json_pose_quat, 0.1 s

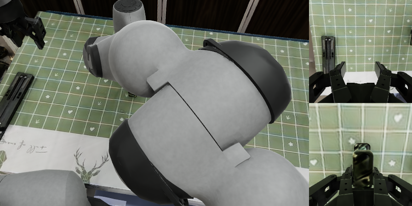R 483 168 45, -1 2 -100, 7 -100 -2, 28. L 400 433 269, 0 -3 -100, 5 -100 3, 56. Camera 6 -5 812, 45 10 -89, 20 -98 0
{"right": {"position": [0.483, 0.168, 0.045], "rotation": [0.009, -0.999, -0.033, 0.004], "gripper": 0.028}, "left": {"position": [0.400, 0.433, 0.269], "rotation": [0.013, 1.000, 0.024, 0.000], "gripper": 0.056}}

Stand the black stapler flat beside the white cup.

{"right": {"position": [0.492, 0.171, 0.029], "rotation": [-0.004, -0.999, -0.033, -0.001], "gripper": 0.000}, "left": {"position": [0.410, 0.438, 0.267], "rotation": [0.002, 1.000, 0.021, -0.001]}}
